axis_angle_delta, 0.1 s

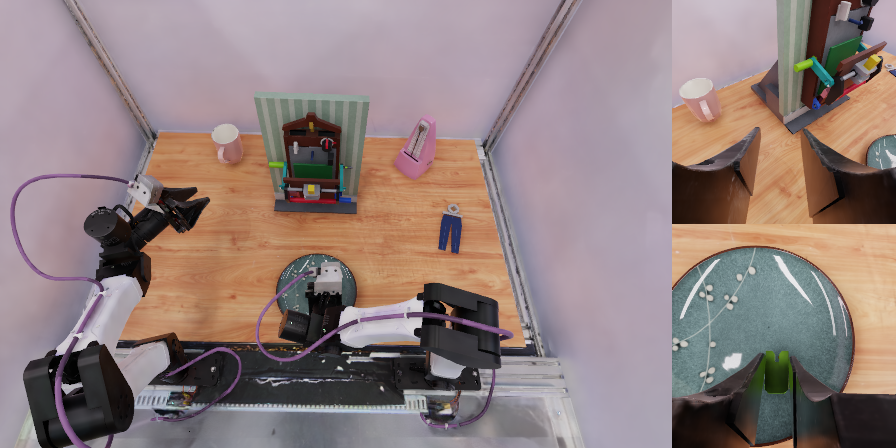R 173 -38 55, 85 3 -53, 5 -100 2, 21. L 332 252 255, 80 -60 4, -60 -80 -1, 38. Camera -120 -49 917, 50 -1 -86, 1 -100 2

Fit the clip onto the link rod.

right position: 1.0 -0.2 3.2; rotation: 0.92 -0.37 -0.09 4.3; gripper: 0.0
left gripper: 3.8
